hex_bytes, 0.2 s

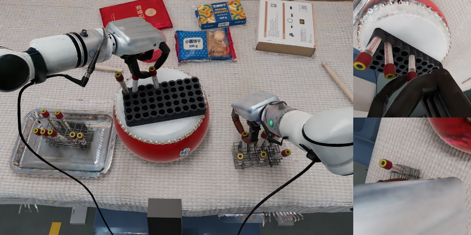R 152 647 335, -22 93 -28, -32 21 92, 14, tips -12 96 117, -30 111 147, -27 73 82, -42 76 72, -57 80 60. L -60 514 425, 35 91 -22, 67 -8 73, 15, tips 7 100 117, 28 116 144, 27 80 87, 42 86 73, 58 86 61. Camera 722, -1 86 51, 100 2 0

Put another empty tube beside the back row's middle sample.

81F7F57607D48867F6FFF8008008008008008008008008008008008008008008007F28097E47EB81480CA8D8127E683A80185181B800800800800800800800800800
